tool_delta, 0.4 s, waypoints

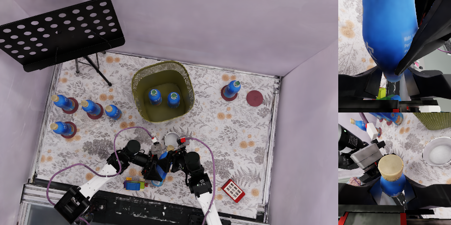R -25 1351 -19, -73 52 44, 66 70 27, 52. L -37 1389 -84, 91 23 -36, -4 -80 -60, 52. Camera 1547, 0 99 14, 100 0 0

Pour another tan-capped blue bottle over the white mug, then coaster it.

R522470474483542441461 L519484500507518574460
